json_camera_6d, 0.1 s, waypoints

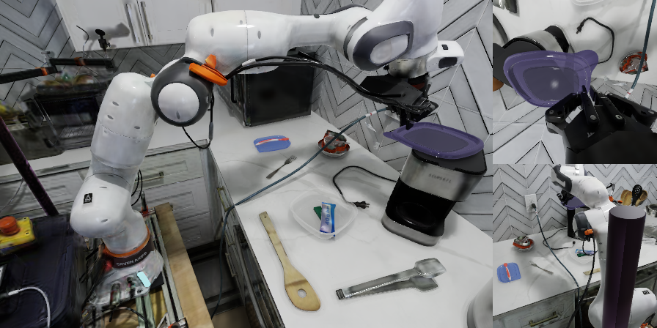R 438 -111 666, 38 63 67, -45 -51 74, 15. Camera 578, -3 -81 -58
{"arm": {"position": [0.438, -0.111, 0.666], "rotation": [-0.806, 0.585, -0.092, -0.451, -0.505, 0.736], "gripper": 0.015}}

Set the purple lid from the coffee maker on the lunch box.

{"arm": {"position": [0.390, -0.135, 0.638], "rotation": [-0.802, 0.591, -0.088, -0.455, -0.509, 0.731], "gripper": 0.000}}
